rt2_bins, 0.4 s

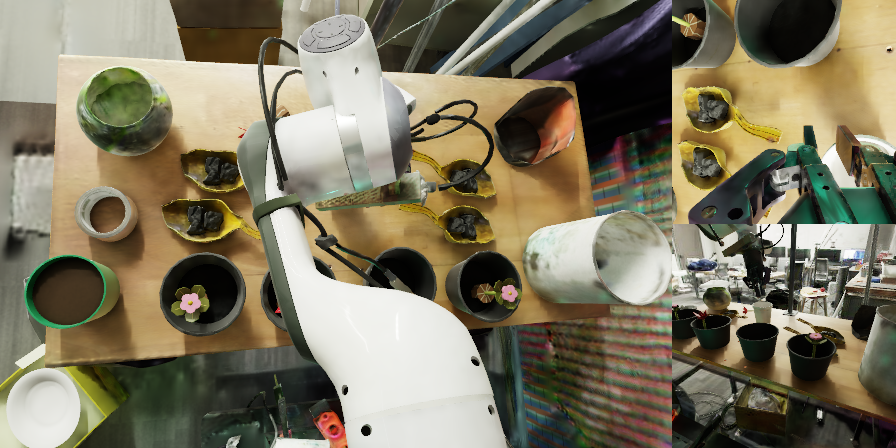R 600 1 177, -30 -39 -87, -2 92 -40, 19. Camera 444 211 842, 16 -21 -97, -2 -98 21

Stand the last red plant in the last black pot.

0 149 169 127 129 86 103 197
